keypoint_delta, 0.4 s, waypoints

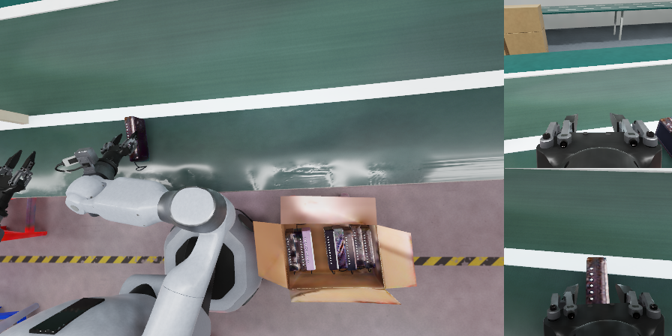R -578 865 122, -10 76 64, 99 0 16, 57. L -813 711 49, 8 47 88, 100 0 -9, 48. Camera 954, -17 99 1, 99 17 0

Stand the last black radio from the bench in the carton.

R501520503496499500505500501 L500500500505500499496500500
